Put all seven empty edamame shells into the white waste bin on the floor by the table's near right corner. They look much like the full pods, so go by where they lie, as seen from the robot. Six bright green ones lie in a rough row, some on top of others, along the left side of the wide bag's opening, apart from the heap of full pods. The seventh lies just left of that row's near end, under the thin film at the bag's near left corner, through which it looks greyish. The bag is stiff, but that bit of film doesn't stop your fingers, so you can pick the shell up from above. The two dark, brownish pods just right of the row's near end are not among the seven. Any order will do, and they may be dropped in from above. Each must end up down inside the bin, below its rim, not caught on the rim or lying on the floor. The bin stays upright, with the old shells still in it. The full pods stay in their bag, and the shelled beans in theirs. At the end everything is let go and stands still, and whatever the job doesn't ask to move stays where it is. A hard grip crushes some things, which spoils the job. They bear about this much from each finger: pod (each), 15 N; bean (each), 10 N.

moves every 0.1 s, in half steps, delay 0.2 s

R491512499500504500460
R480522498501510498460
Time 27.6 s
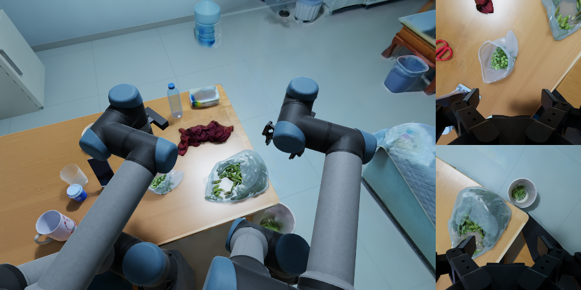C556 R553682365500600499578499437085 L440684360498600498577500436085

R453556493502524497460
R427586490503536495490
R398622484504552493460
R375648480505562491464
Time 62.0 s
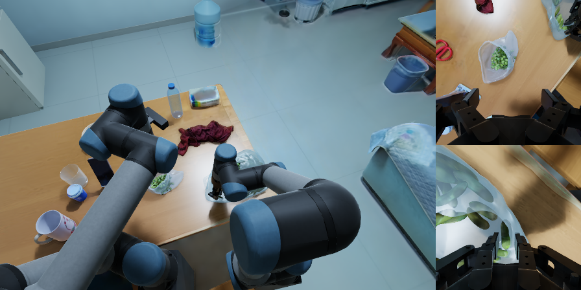C556 R499752351490599486444483419023 L440684360498600498577500436085

hold
R505490508
R508482514503500499500
R519460518505500496500
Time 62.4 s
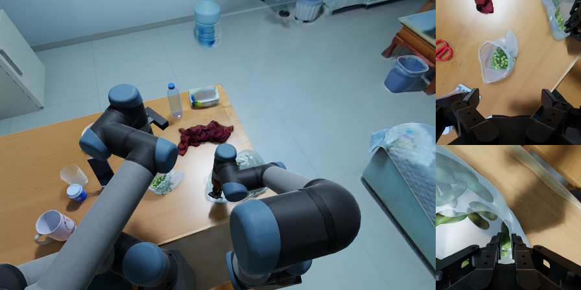C556 R499752351490599486444483419014 L440684360498600498577500436085

R528440519509500493500
R539414516511500493500
R547394514515500490500
R545400510514500492500
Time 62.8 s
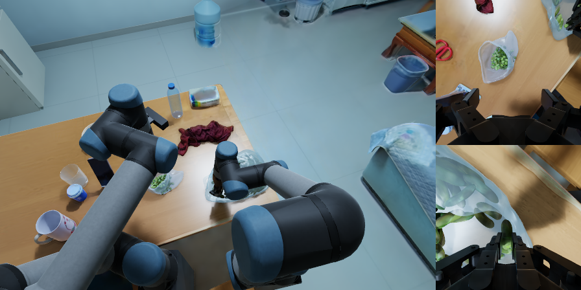C556 R501748352491599487443485419014 L440684360498600498577500436085

R538412506511500493500
R527440505508500495500
R517462503505500496500
R510478503
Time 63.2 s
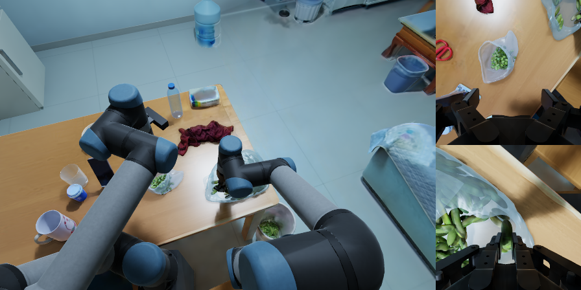C556 R506737353495600493443491419014 L440684360498600498577500436085

R505488503
R501494503
R501496503
hold
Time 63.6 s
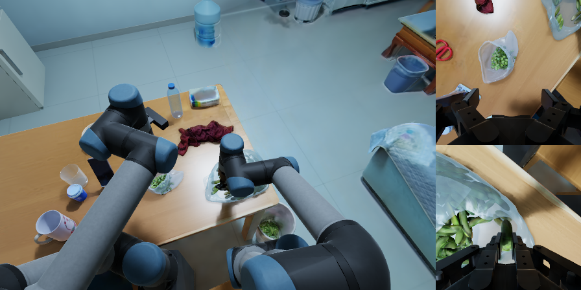C556 R507734353496600494443493418014 L440684360498600498577500436085

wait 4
R512500500500498500500
R525500501502494501500
R562500504502488501500
R597500504503482499500
R642502507503476499500
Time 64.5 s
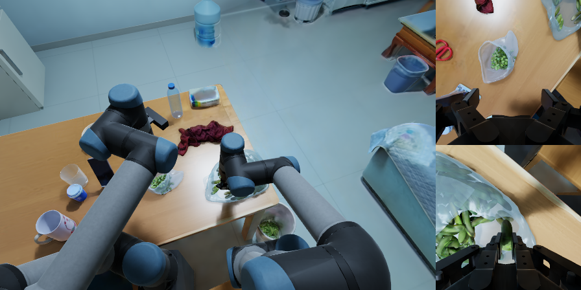C556 R508733354496600495443494418014 L440684360498600498577500436085

R674502508504470498500
R698502507504464498500
R711502508504462498500
R718502508504460498500
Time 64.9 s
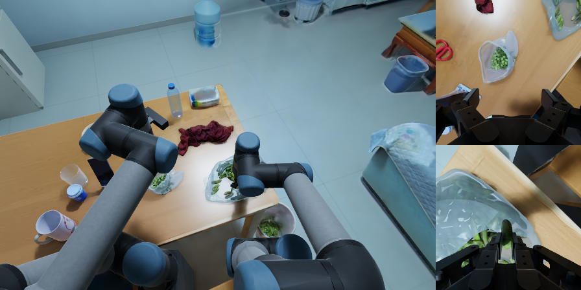C556 R523733356497600496451495413014 L440684360498600498577500436085

R721502507504460498500
R721500507504460498500
R722500506504460498500
R706500505504462498500
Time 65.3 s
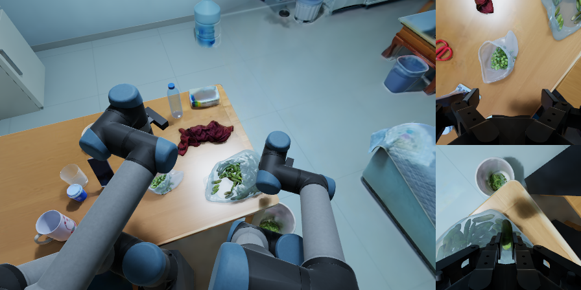C556 R549732358499600498466497406014 L440684360498600498577500436085

R692502504503466499500
R653502504503472499500
R619502503503480499500
R578502502503486499500
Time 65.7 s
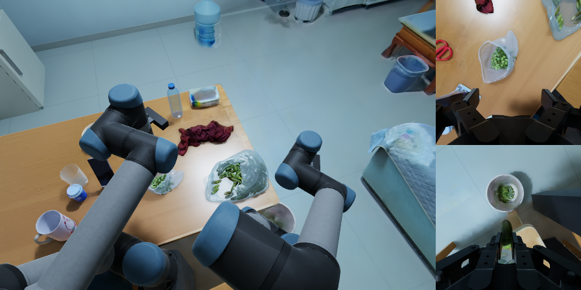C556 R574732359500600499481499402014 L440684360498600498577500436085

R547500502502492501500
R525500501
R513500501
R506502501
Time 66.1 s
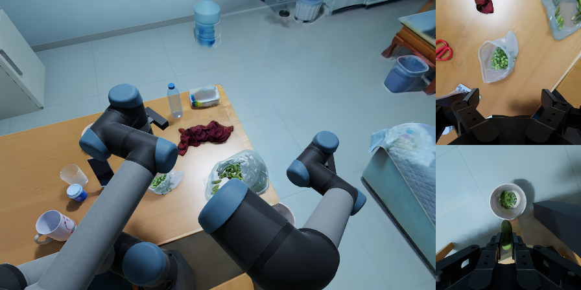C556 R585732359500600500488500401014 L440684360498600498577500436085

hold
hold
hold
hold
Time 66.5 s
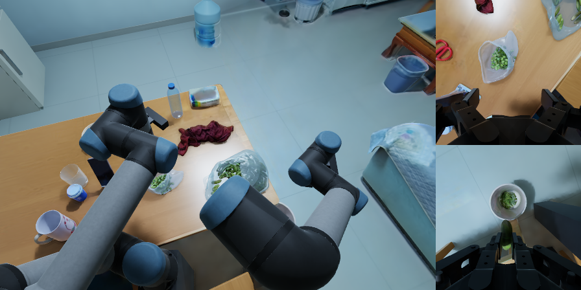C556 R586732359500600500489500401014 L440684360498600498577500436085

hold
R500498500501500498513
R500494500499500497513
R484496500499498497513
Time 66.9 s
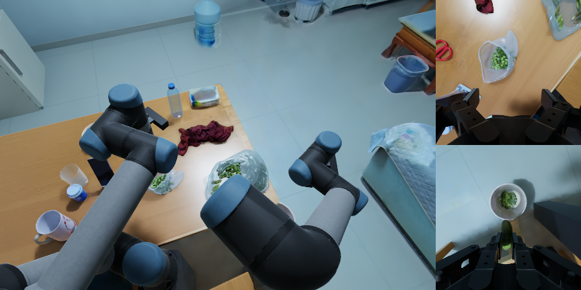C556 R586732359499600500489500401014 L440684360498600498577500436085

R466496499499496497513
R421498500501488494500
R379502501501480491500
R332504501500472488500
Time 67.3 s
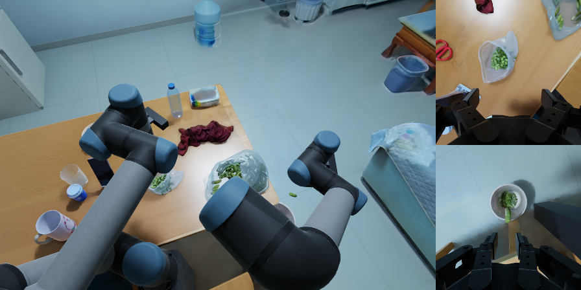C556 R585732359500600500490500401027 L440684360498600498577500436085

R299506502501466487500
R277506501502462485500
R263506500503460483500
R257506498503460483500
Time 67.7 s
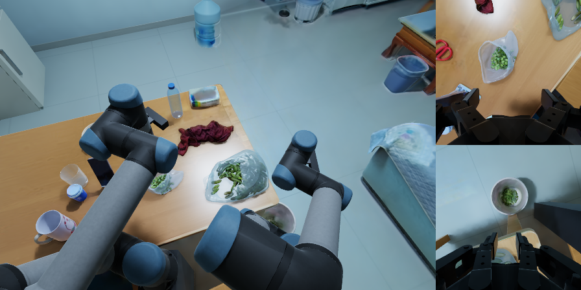C556 R567732360505600501500501400027 L440684360498600498577500436085

R253508498503460483500
R253512498502456480500
R252518500502454480500
R271540499503460483500
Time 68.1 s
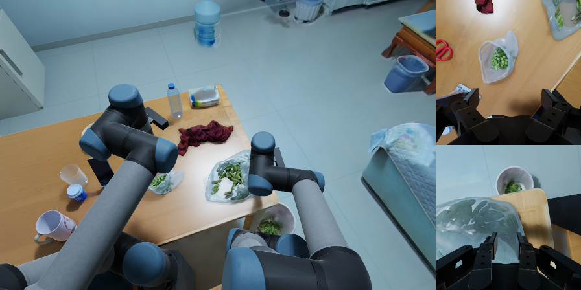C556 R539733361511599503517501401027 L440684360498600498577500436085

R289562499504470486500
R336566498503478490500
R375564499501486494500
R420546497500492496500
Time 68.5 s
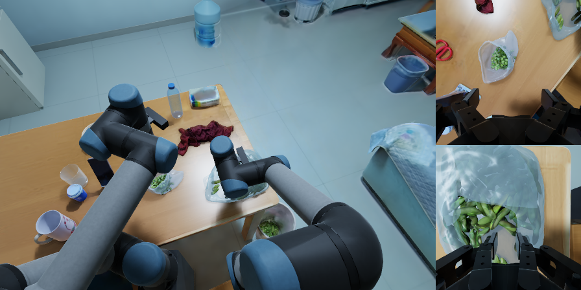C556 R511737362517598506533500406027 L440684360498600498577500436085

R454530499
R476516497
R489508498
R496504500
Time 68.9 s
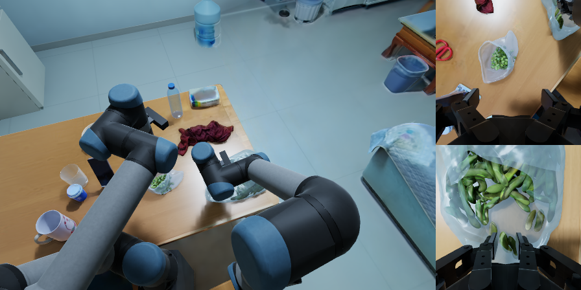C556 R500743361519598508537500407027 L440684360498600498577500436085

hold
hold
hold
hold
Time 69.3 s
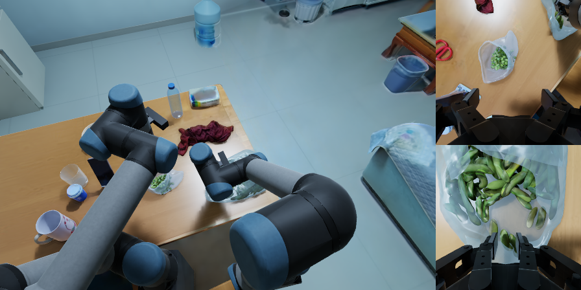C556 R499744361519598508537500407027 L440684360498600498577500436085

hold
R503506499
R504512500
R507524500
R510534499
R513540498
R513540498
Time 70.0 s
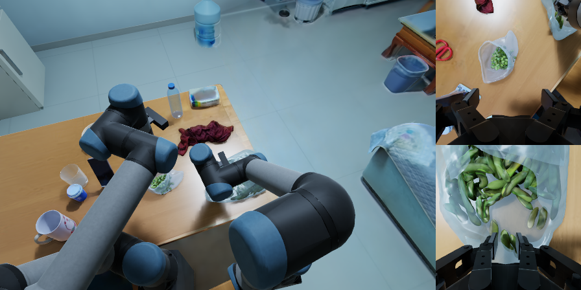C556 R499745362519598508537500407027 L440684360498600498577500436085

R513538498
R510528499
R508518498
R510512492500494500500
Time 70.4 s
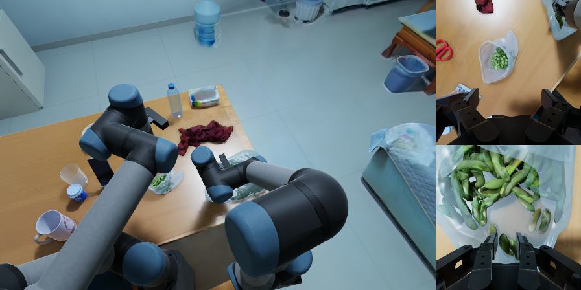C556 R500749362519598508537500407027 L440684360498600498577500436085

R513508487500488500500
R516506481500482500500
R518506478500480500500
R514504480500482500500
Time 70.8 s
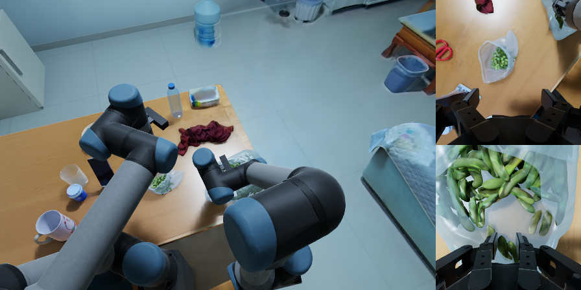C556 R501751361519598508539500408027 L440684360498600498577500436085

R512502484500488500500
R509500489500492500500
R506496494
R503492499
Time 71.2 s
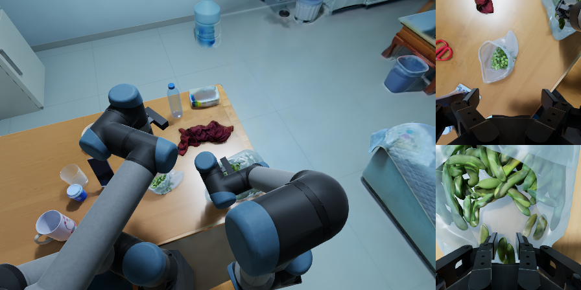C556 R502751359518598510546500411027 L440684360498600498577500436085

R501490503495502501500
R501490503489504503500
R496486507479508508500
R495482509470512512500
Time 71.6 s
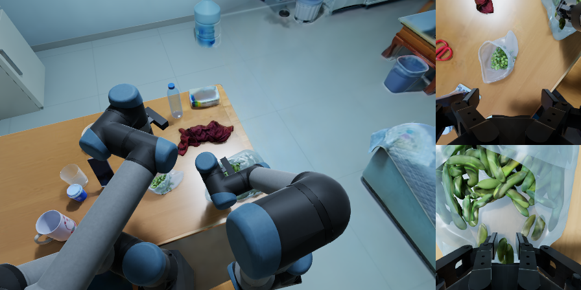C556 R502751359518598510547500412027 L440684360498600498577500436085

R493478512461514514500
R492476514459516515500
R493478512461514514500
R494482510467512513500
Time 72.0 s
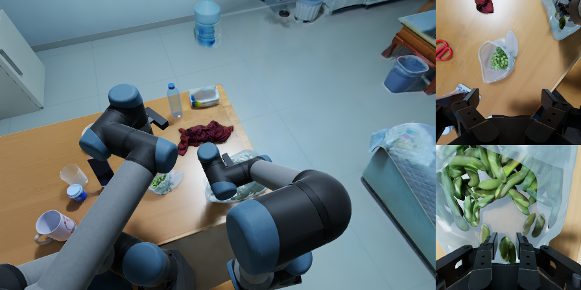C556 R502749360515599498543492410027 L440684360498600498577500436085

R496486507476508509500
R498492503485506505500
R499496502492504502500
hold
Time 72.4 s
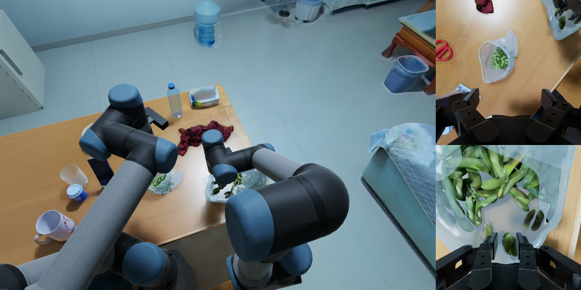C556 R501747361509598484539481410027 L440684360498600498577500436085

hold
hold
hold
hold
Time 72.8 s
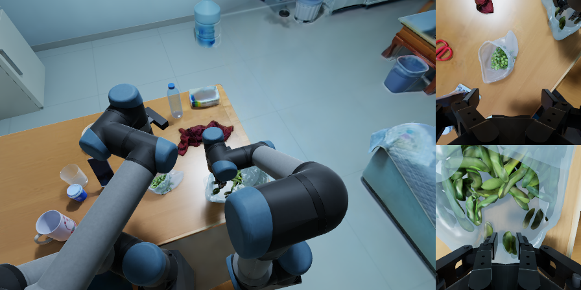C556 R501746362508598481538480410027 L440684360498600498577500436085

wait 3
R501504498500502500495
R501508498500504500495
R501520494500506500495
R502532492500510500490
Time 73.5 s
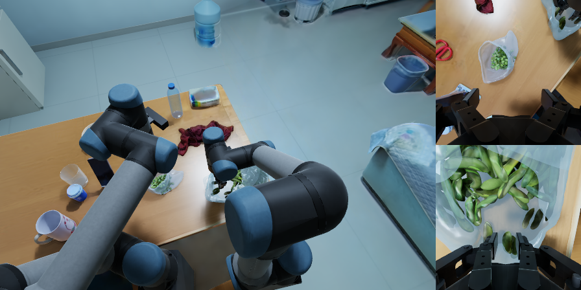C556 R501746361508598481538479410027 L440684360498600498577500436085

R503534490500508500500
R503532490500506500500
R502524492
R501516494500502500504
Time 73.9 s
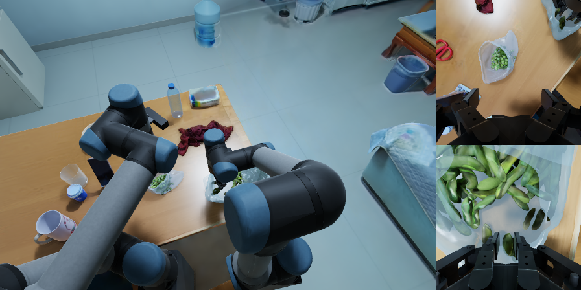C556 R501749361507598481535479409020 L440684360498600498577500436085

R502510497500502500505
R501506498500500500505
R501504498500500500505
hold
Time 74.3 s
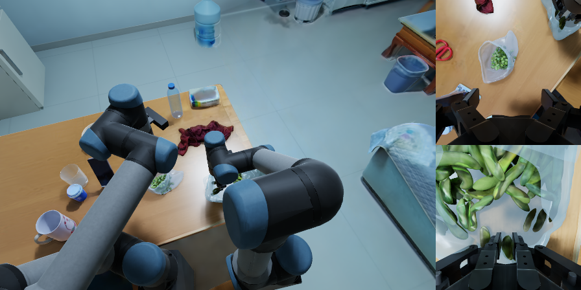C556 R501751360507598481534479408018 L440684360498600498577500436085

hold
hold
R501500498
R501498498
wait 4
R500498500500500500493
R500498500500500500493
R500498500500500500493
hold
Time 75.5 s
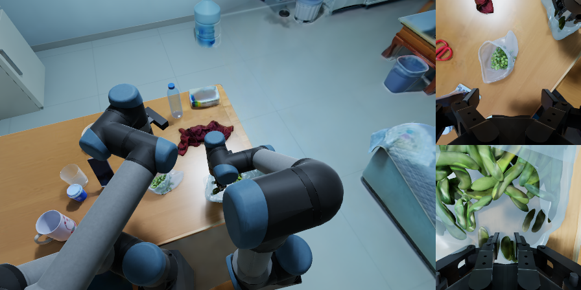C556 R501752360507598480533479408021 L440684360498600498577500436085

R506490501502500501500
R513482505503500502500
R525460505510500503500
R532442505513500505500
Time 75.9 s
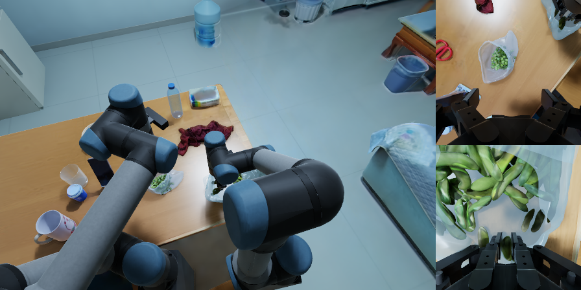C556 R501751360507598481533479408014 L440684360498600498577500436085

R540418503518500506500
R546402501519500507500
R542408499516500505500
R536422498513500505500
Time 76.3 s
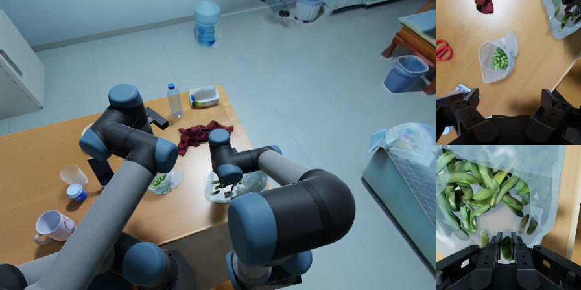C556 R505744361505599485534485407014 L440684360498600498577500436085

R524448498508500502500
R515470497
R508484498
R504494498
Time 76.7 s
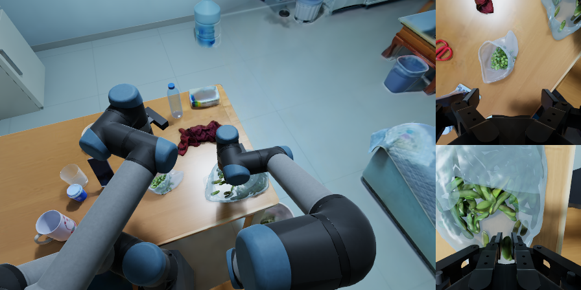C556 R509735361503600491534491406014 L440684360498600498577500436085

hold
hold
hold
hold
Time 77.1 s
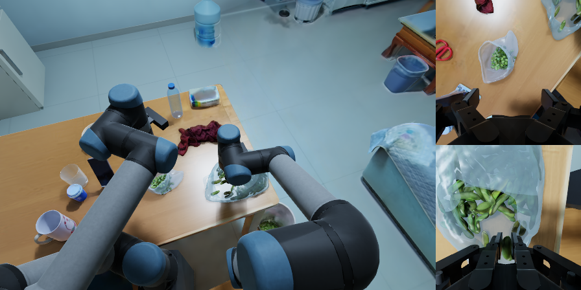C556 R510733361503600492534491406014 L440684360498600498577500436085

R514500499
R528500500
R567500500502498501500
R602500500
R646498500505496503500
R679498499505496503500
R704498497508494502500
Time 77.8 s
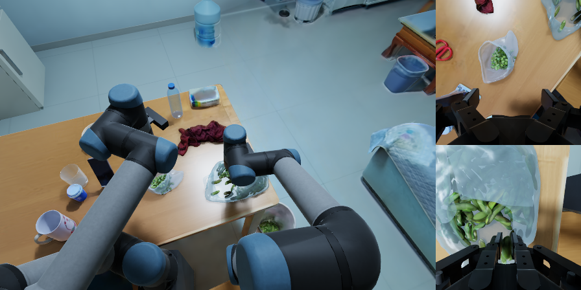C556 R517733361503600492535492407014 L440684360498600498577500436085

R715498497508494502500
R721498496508494502500
R725498496506494501500
R726498494506494501500
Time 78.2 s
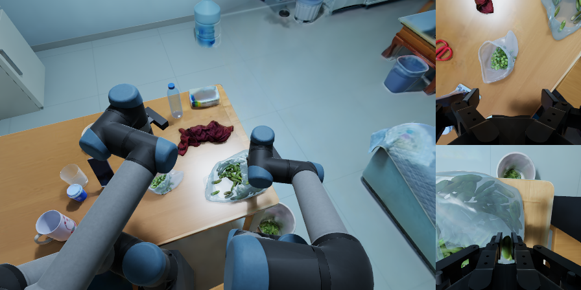C556 R540733361502600495537495407014 L440684360498600498577500436085

R728498495506494501500
R714498496506496501500
R700498495506496501500
R660498497505496503500
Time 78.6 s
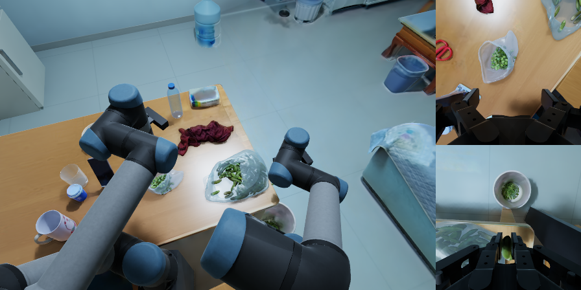C556 R567733361501600497539497408014 L440684360498600498577500436085

R627496498
R583496500
R550496502
R528498503
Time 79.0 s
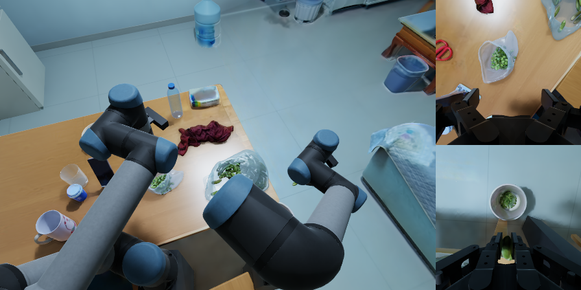C556 R587733360500600499540499409014 L440684360498600498577500436085

R514498504
R509498505
R504498505
R504498505
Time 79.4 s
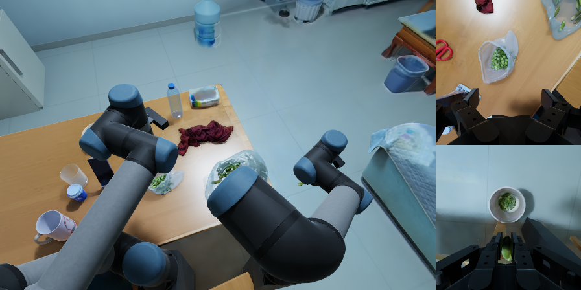C556 R591733360499600499541500409014 L440684360498600498577500436085

R502498504
hold
hold
hold
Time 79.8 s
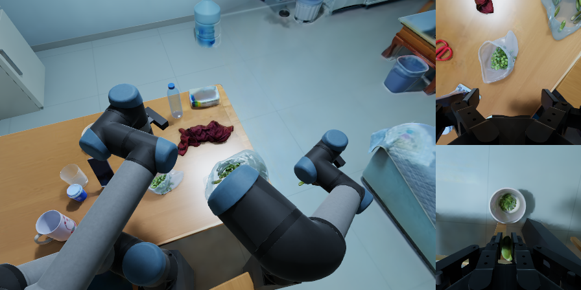C556 R592732360500600500541500409014 L440684360498600498577500436085

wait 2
R498498499500500500506
R498496499500500500506
R485498498500500500506
R472498497500500500506
R432500497
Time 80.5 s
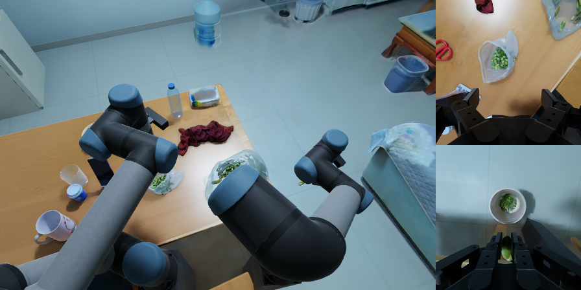C556 R592732360500600500541500409016 L440684360498600498577500436085

R396502495
R352504491500498500500
R317504487
R295506486500494500500
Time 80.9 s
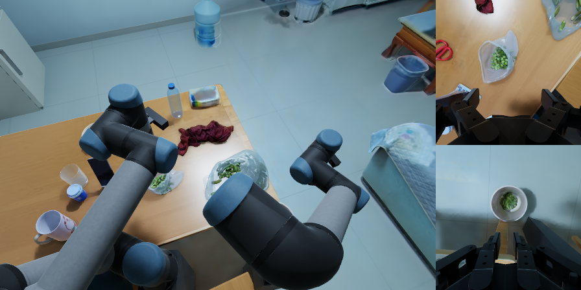C556 R586732360500600500541500409020 L440684360498600498577500436085

R281506482
R275508481
R271508479500494500500
R271508479
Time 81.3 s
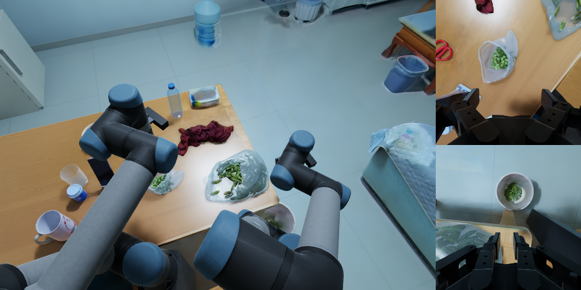C556 R563732360500600500542500409020 L440684360498600498577500436085

R270508480500494500500
R272518481
R273528482500494500500
R299552483
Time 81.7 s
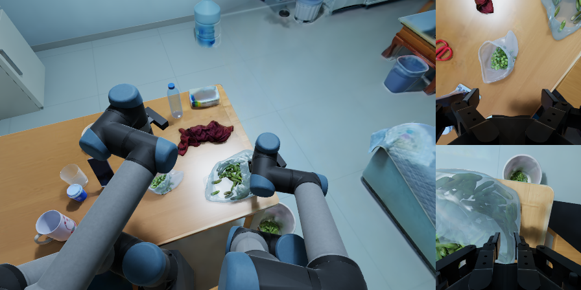C556 R535733358500600500544501410020 L440684360498600498577500436085

R321570485
R363572489
R398566491
R437546493
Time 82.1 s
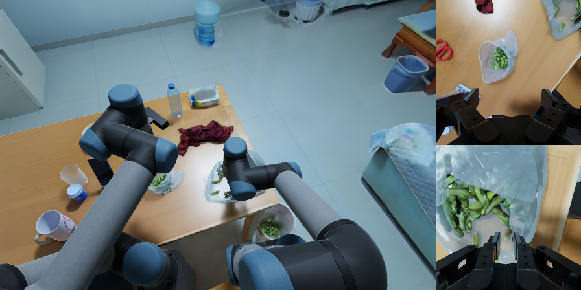C556 R511738356500600500546500411020 L440684360498600498577500436085

R463530497
R480516498
R491508499
R496504500
